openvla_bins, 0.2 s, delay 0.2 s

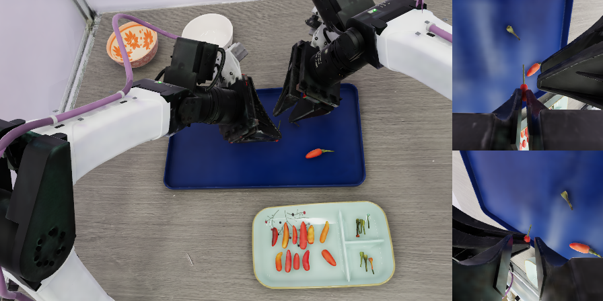R 106 -70 726, -47 28 84, 87 30 39, 27. L 81 -33 732, 77 3 63, 61 -30 -73, 6. Camera 704, -20 -45 -87

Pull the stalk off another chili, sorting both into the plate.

125 131 132 128 128 128 83 128 128 128 128 128 128 10
